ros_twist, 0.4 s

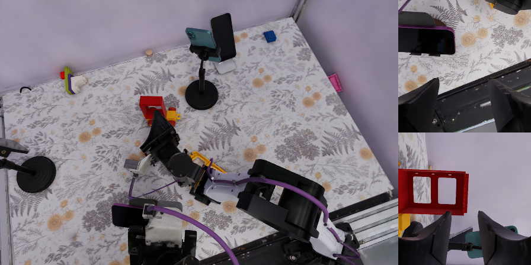R 455 21 128, 93 36 -3, 1 4 100, 36. L 136 70 205, 56 -22 -80, -38 -93 -1, 61. Camera 149 -6 782, 33 -10 -94, -30 -95 0

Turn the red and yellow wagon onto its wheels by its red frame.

right_twist: {linear: {x: 0.003, y: 0.002, z: 0.001}, angular: {x: 0.01, y: -0.01, z: 0.00}}
right_gripper: {position: 0.036}
left_twist: {linear: {x: 0.000, y: 0.000, z: 0.000}, angular: {x: 0.00, y: 0.00, z: 0.00}}
left_gripper: {position: 0.061}
